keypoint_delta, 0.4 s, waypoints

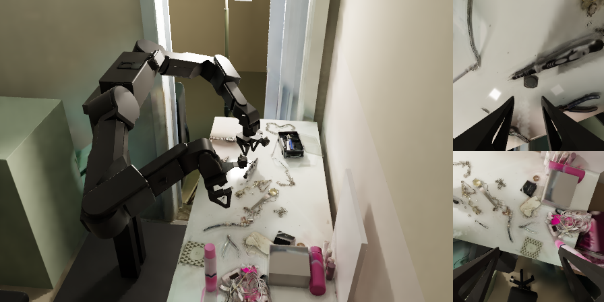R -8 825 976, 33 94 6, 16 0 -99, 99. L 97 1013 1481, 1 100 0, -73 1 -68, 45. Camera 1062, 0 56 83, 100 0 0

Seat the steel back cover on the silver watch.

R500500500501500495499500504 L504506489494499502497501499
